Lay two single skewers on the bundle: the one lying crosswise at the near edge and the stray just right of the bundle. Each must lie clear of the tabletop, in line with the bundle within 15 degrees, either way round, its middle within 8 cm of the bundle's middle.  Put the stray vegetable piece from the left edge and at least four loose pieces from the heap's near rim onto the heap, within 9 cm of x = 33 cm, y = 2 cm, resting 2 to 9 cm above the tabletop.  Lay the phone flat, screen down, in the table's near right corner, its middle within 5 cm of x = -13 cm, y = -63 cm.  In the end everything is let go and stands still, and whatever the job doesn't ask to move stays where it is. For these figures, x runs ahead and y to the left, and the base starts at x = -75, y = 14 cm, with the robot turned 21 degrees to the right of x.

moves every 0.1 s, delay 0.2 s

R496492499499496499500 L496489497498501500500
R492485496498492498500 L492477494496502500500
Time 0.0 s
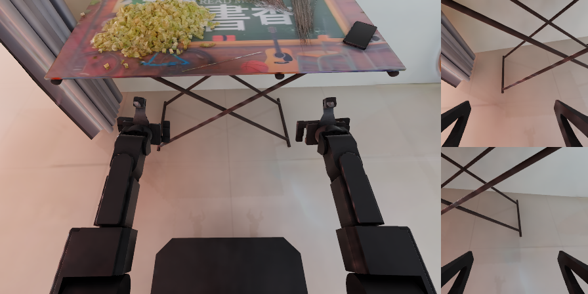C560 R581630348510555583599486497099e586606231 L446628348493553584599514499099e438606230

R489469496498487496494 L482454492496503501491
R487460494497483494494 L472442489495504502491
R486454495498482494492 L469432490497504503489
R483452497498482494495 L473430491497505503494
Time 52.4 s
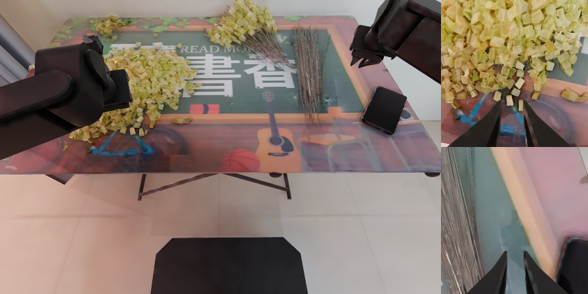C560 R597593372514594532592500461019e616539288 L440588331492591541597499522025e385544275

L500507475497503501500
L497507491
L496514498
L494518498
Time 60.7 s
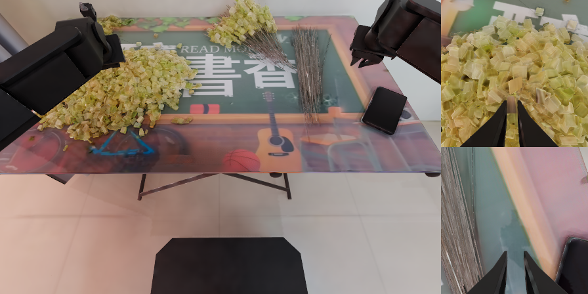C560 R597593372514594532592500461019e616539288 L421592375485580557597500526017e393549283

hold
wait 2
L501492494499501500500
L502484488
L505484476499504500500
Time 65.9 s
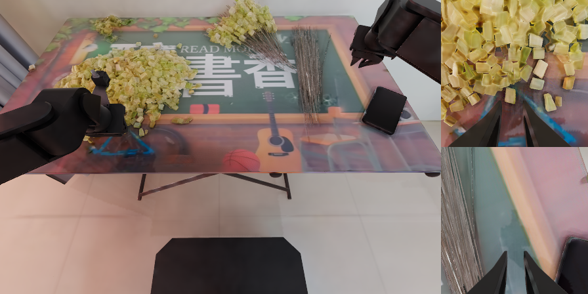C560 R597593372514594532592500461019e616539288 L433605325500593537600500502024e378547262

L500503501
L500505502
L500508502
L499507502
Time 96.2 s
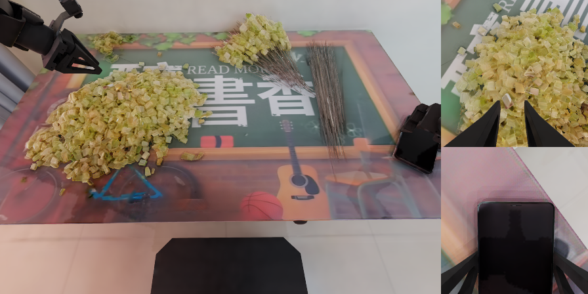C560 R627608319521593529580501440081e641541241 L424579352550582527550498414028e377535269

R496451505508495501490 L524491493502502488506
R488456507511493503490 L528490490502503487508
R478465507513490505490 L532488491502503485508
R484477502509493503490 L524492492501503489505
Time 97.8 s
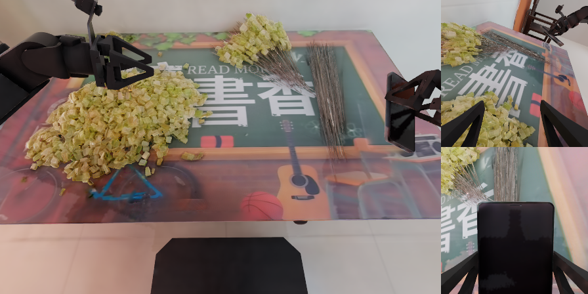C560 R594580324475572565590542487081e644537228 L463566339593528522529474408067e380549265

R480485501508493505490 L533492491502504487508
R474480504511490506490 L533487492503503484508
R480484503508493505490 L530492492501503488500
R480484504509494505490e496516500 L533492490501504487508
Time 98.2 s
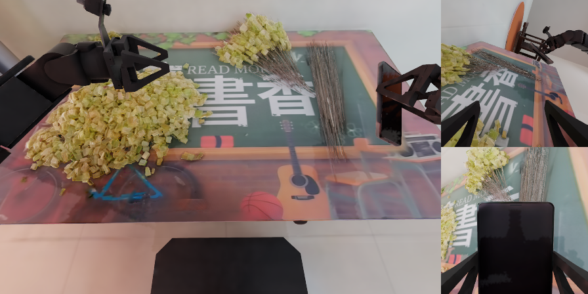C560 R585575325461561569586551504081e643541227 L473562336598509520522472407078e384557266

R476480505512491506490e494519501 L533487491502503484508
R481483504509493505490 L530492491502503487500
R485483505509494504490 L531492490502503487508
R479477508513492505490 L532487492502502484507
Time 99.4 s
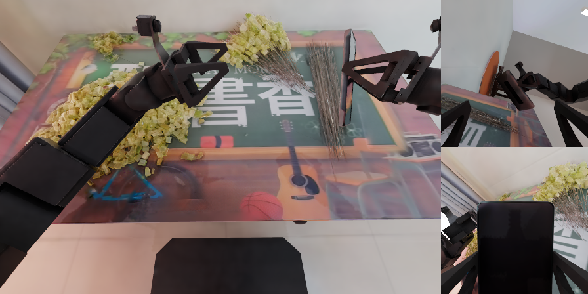C560 R556560327425521563561560552081e635561233 L501553327593464510499470405099e405579269

R477484506511491505490 L499499503
R483486507509495504490 L500500502
R482488506507494505490
R477484505511491505490 L500501501
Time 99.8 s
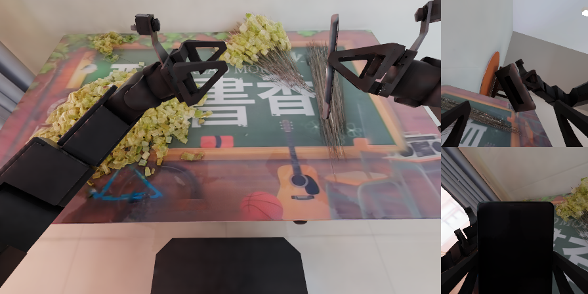C560 R546555329417507555548558566081e629568240 L501552327592463511499471404099e405579269

R483485507508495505490e484515518 L501502501
R482487507507494505490e482515519
R477485505511491506490
R484485509508495505490
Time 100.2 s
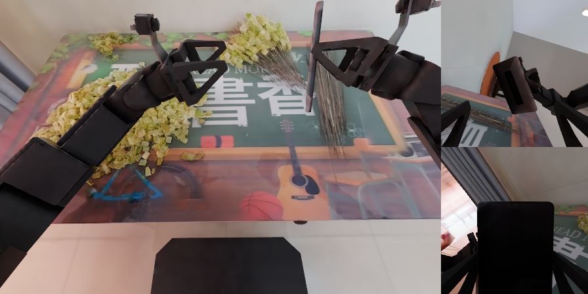C560 R537551329411495545536553576081e622575247 L500552328592463511500471404099e405579269

R482488507507494505490
R478486505511492505490
R482487508508495505490
R484489507506495505490
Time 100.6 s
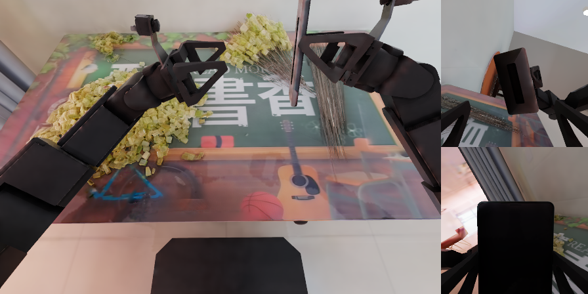C560 R529547330407482533522545586081e615579254 L501553328592464511500470404099e405579269

R486490505507494503490
R484487507507495504490
R488490505505497503490
R492493504504497502490
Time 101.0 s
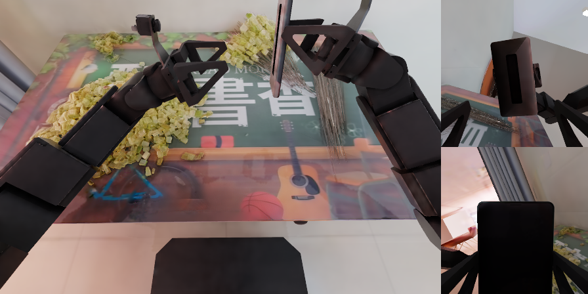C560 R521543331406472522510538592081e607582262 L501553328592463511500470404099e405579269

R493493504505497501490
R494492505504498501490
R494493504503499501490
R495494503503499501490
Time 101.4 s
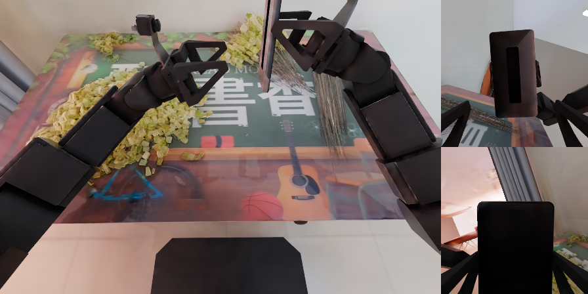C560 R516541331407468515504533594081e602583267 L501553328592463511500470404099e405579269

R495493502504498502490
R495492503504498502490
R497494504
R499496503
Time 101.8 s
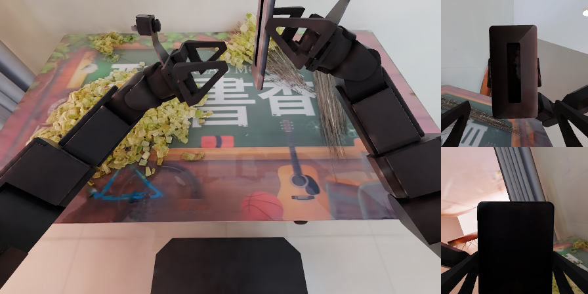C560 R514539331407465511500530595081e600583269 L501553328592463511500470404099e405579269

R501496501
R502496501
R502496501
R502496501
R502497501
R502499501
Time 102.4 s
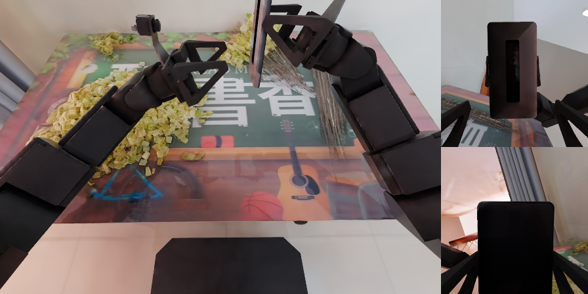C560 R513539332407464510499529596081e598583271 L501553328592463511500470404099e405579269

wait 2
B501496494
B502491488
B502487483
B502483481
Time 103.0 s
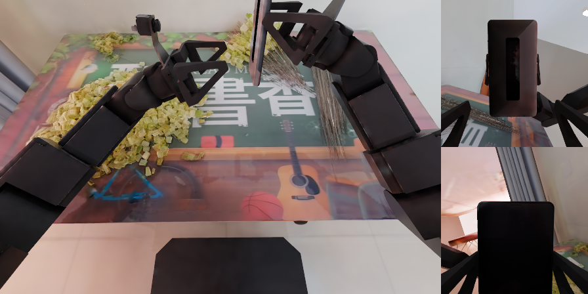C560 R513538332407464510499528596081e599582271 L501553328592463511500470404099e406579270

B502481479
B502481480
B502481480
B502481480
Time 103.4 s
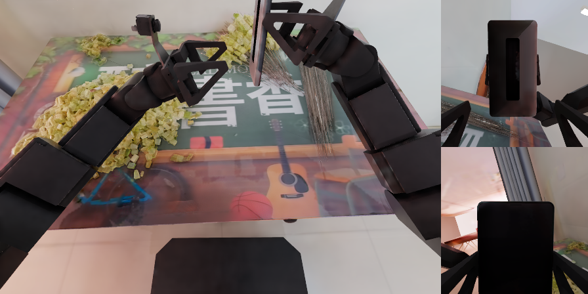C560 R517542329407464510500528596081e602586268 L504557325592463511499470404099e409583267

B503481480
B503481480
B503481480
B503481480
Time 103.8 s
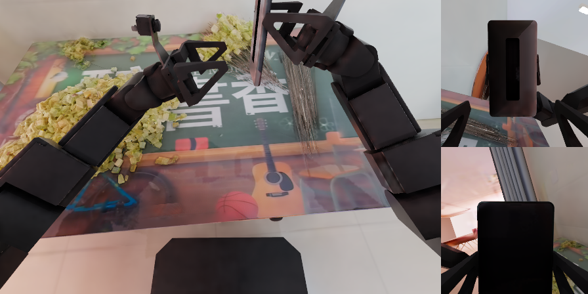C560 R515537333407464511500528596081e600581272 L503551329592463510499470404099e407578271

B502481480
B502482480
B502482480
B502482479
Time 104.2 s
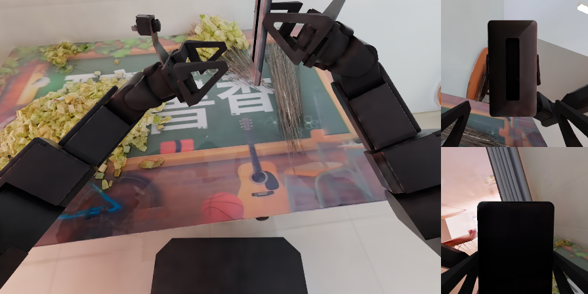C560 R516541333407464508497528596081e603585274 L504556328592463513502470404099e410582267

B502481479
B502481479
B501481480
B501481480
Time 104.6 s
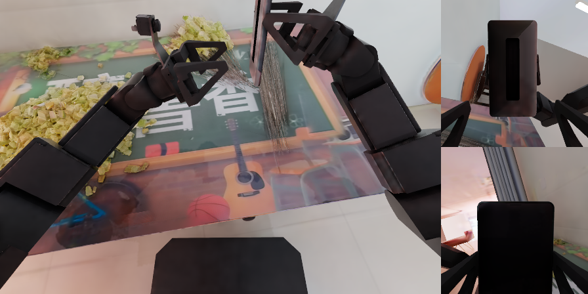C560 R516539333407464510499528596081e601583272 L503553328592463511500470404099e408580270

B501481480
B500481480
B500481480
B500481480
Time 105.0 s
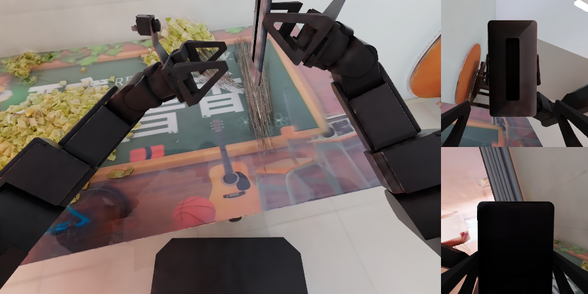C560 R516541333407464511500528596081e601585271 L503555328592463510499470404099e408582271

B500481480
B500481480
B500486485
B499490491
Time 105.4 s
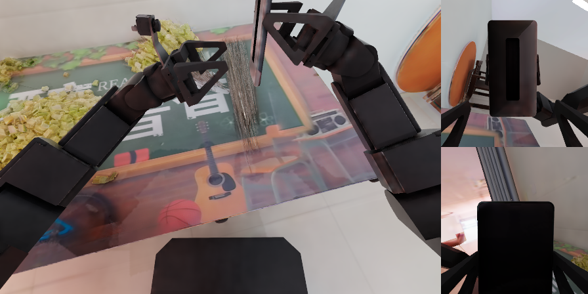C560 R517539332407464511500528596081e601583270 L504553327592463510499470404099e408580270

B499495496
hold
hold
hold
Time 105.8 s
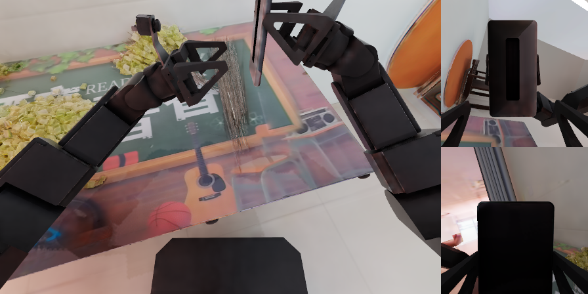C560 R516540332407464510500528596081e601584270 L503554327592463511499470404099e408581269

hold
L511496501
L520494502501500500500
L526491499
L524488498
L519492498
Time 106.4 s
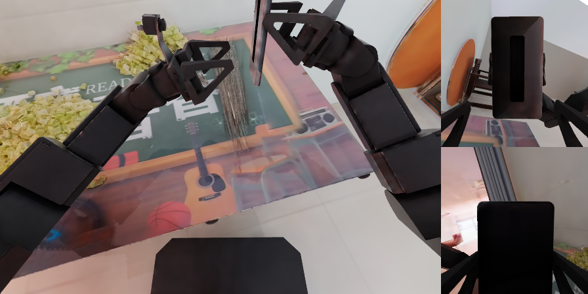C560 R515540331407464510499528596081e600584271 L505554329592464513502470405099e409582269

L515494496
L511495495
L508496495
L506496495
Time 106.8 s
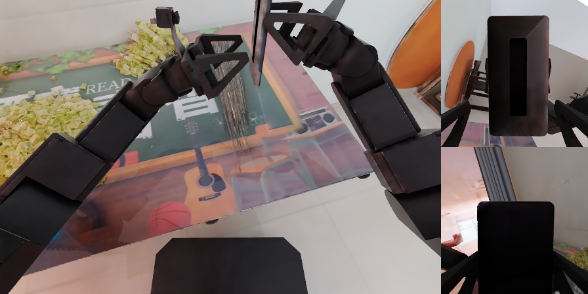C560 R515540331407464510499528596081e600584271 L510552330592463513502470405099e413583272

L506496495
L509495495
L512494496
L513493496
L511494497
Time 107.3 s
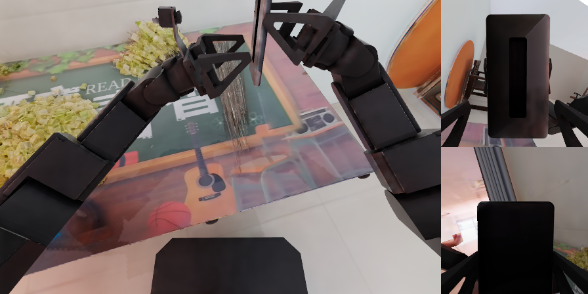C560 R515540331407464510499528596081e600584271 L512552329592463513502470405099e414583272

L511494497
L510495497
L507495496
L505497497
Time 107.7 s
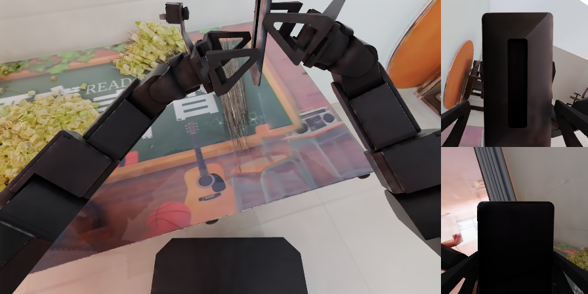C560 R515540331407464510499528596081e600584271 L514551330592463513502470405099e416583274

L504498497
L504498497
L504498497
L504498497
L503498498
L502498498
hold
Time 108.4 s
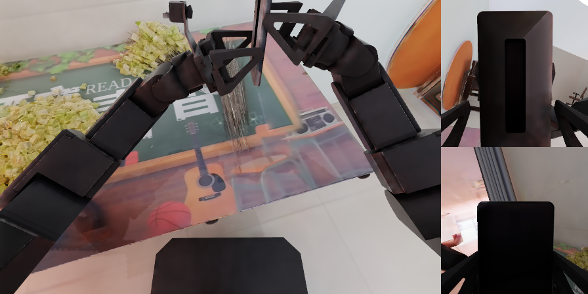C560 R515540331407464510499528596081e600584271 L516550329592463512501471404099e417583274

hold
hold
hold
L500500500500500501471
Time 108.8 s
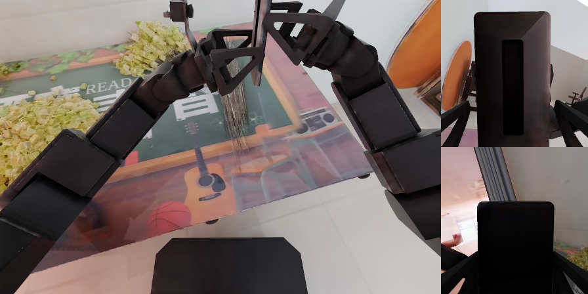C560 R515540331407464510499528596081e600584271 L516550329592463511500471404099e417583274

L500500500500499500471
L499499500501500500484
L499500501500500500489
L499501502500499500489
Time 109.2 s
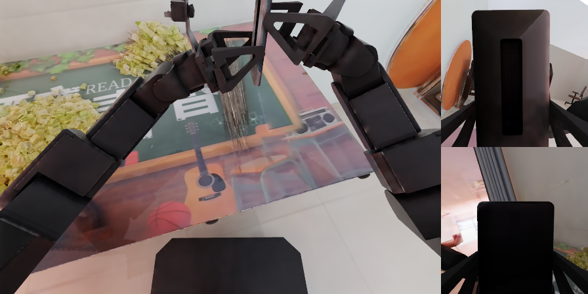C560 R515540332407464510499528596081e600584271 L516550329592463511500471404082e417583274

L499500502500499500489
L499501501
hold
R500500500500500500519
R499500500500500500519
R500500500500500500514
hold
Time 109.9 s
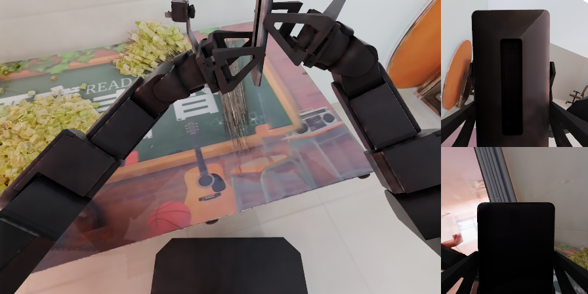C560 R515540331407464510499528596091e600584271 L517550329593464512501472404082e417583274

hold
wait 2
R509503499
R519507498
R532510498499502499500
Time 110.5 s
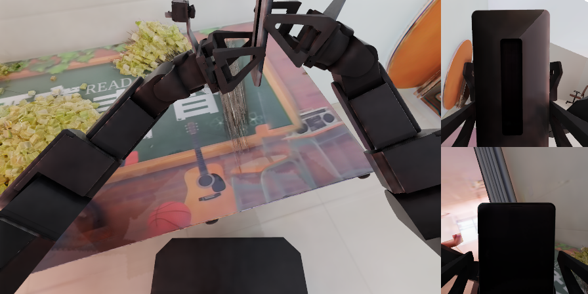C560 R515540331407464509499528596099e601584270 L517550329593464512501472404082e417583274

R539514499498504499500
R537512499498504499500
R535506497498506500500 L502502499500500503490
R537501494499509500500 L505505498500500505490
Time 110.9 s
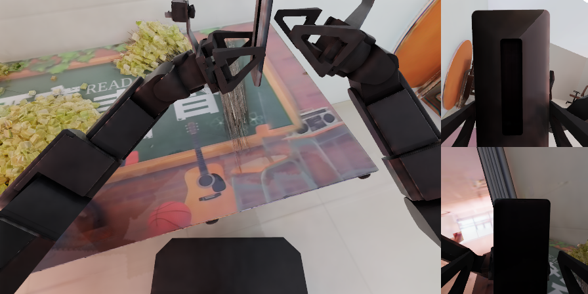C560 R526542329407464510500527596099e608582264 L517550329593464511500472404082e417583275

R537499489500508500500 L506505494500501506490
R536495487501508499500 L510508491501501510490
R536493488500510500500 L513510490502501513490
R535493486501510500500 L512509490503502513490
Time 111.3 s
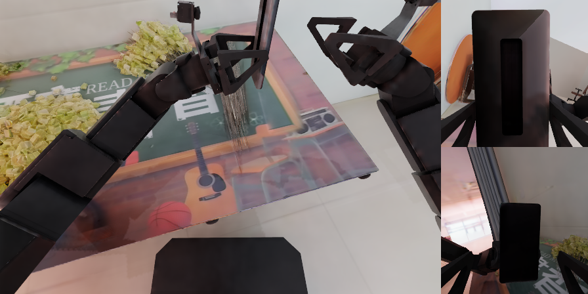C560 R540544327409464521511529595099e617581254 L520553329595470512503469405082e418583276

R533494485501509499500 L510507491503501513490
R534493486500509499500 L510509492503500514490
R534493487500509499500 L510510490503501513490
R534493487501509499500 L511509490503502513490
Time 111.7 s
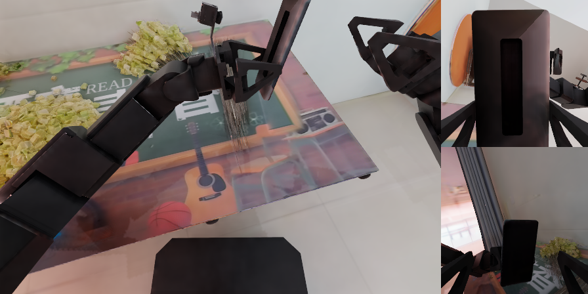C560 R554541322413463533523529593099e624578241 L525558326599488512508470405082e418581278

R535492486501510499500 L512510491502501514490
R534493487500510499500 L512508492503501513490
R533493486500509499500 L513507490503502512490
R534492487500509500500 L515507490503502513490
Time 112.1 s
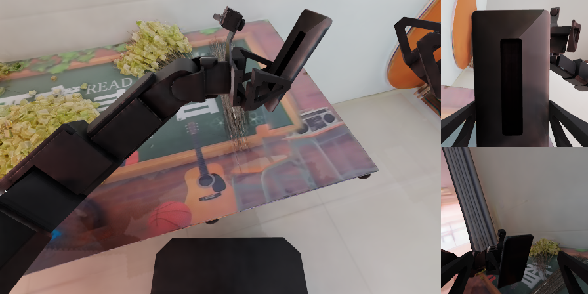C560 R568539318418464545536528589099e630574228 L530564324599507511513472405082e418579280

R534493488500509499500 L517505489503502511490
R534492488500509499500 L521505487503503512490
R534491487500510500500 L522509486502503515490
R524494491500507500500e499497480 L517503489502502510490
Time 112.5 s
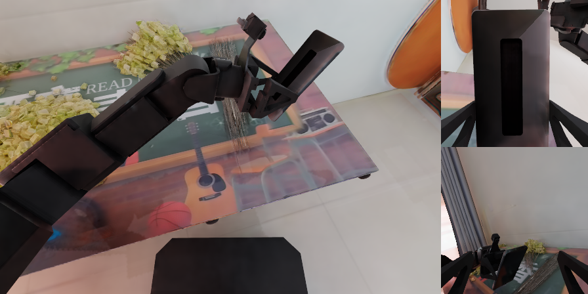C560 R581537313425464555548528583099e633570216 L534570322596527511518475405082e420577284

R509496495 L518503488503503511490
R502497498 L520510489503502516490
R501497499 L525511487502503517490e531495517
R501497499 L526510485502503517490e535496516
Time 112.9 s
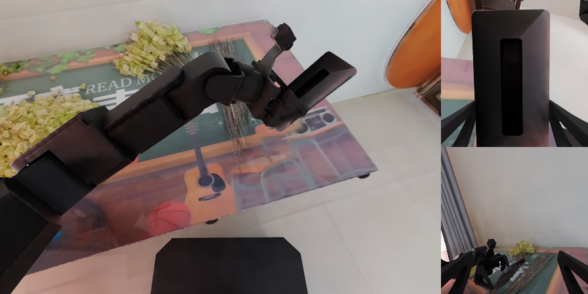C560 R588536311428465561554528579099e633568210 L538576319588546511523479405082e426575288

R501497499 L526511487502502517490
R501497499 L524512489502502517490
L523514492502501518490
L522517492502501519490
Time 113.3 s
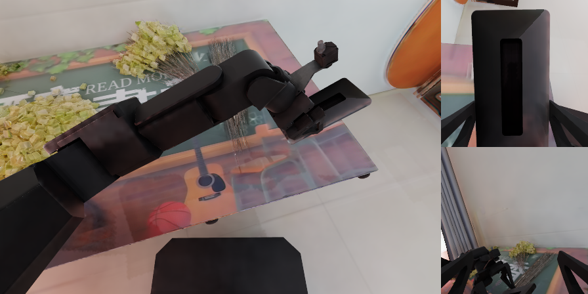C560 R588535311429465561554528580099e633568210 L547583314573568509526486404082e438573294

L523517492502502519490
L523517493502501519490
L520523496502500516490e537475515
L516527497501500513490e530476512
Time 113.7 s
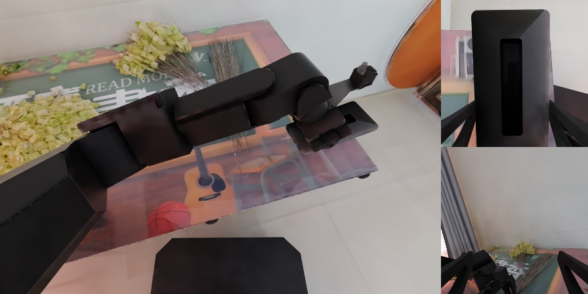C560 R588535311429465561553528580099e633568210 L554590309552585508527493404082e452568300

L506522502502500511490
L504519503501500506490
L503518502501500503490e507492503
L502518501e506492503
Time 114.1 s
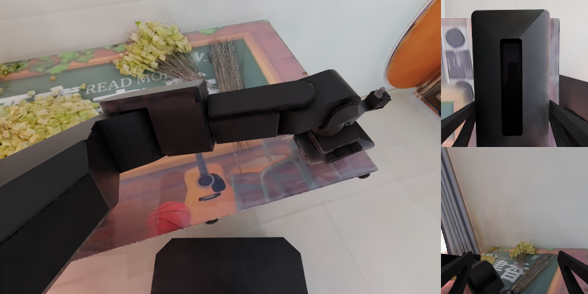C560 R588535311429465560553528580099e633568210 L559599307539592509527498404082e463561303

L500514502502501504490
L501509504
L502508503
L502508501
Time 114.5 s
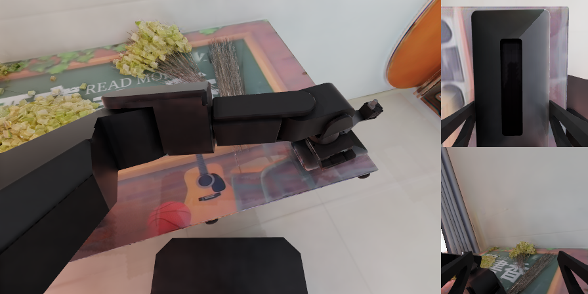C560 R588535311429464561553528580099e633568210 L560605307537593508527498404082e464560304

L502508501e504495502
L502509501e504494502
L500509501
L501503503
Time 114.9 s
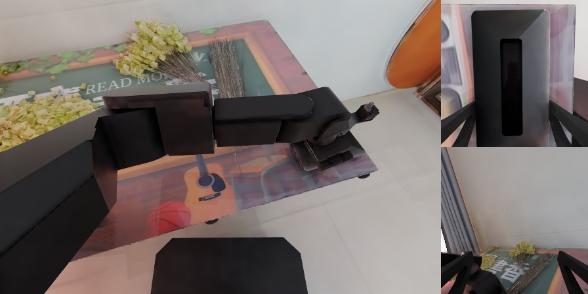C560 R588535311429464561553528580099e633568210 L560608307537593508527498404082e464560304

L502500503
L502500503
L502499503
L501500502
L501500502
L501499502
L501499502
